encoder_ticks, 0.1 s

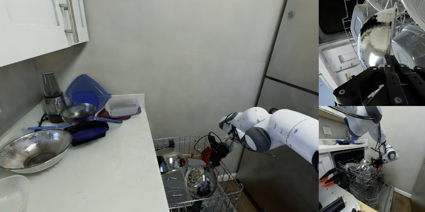R joints -6 89 -24 -51 68 71 126, 547 19 -217, -39 86 -34, -3 -38 -92, 4. Camera -93 526 531, 87 -26 -42, -28 -96 1
1979,3057,1777,1473,2823,2850,3480,4

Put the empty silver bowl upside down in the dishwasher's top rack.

1979,3056,1776,1474,2822,2849,3486,20
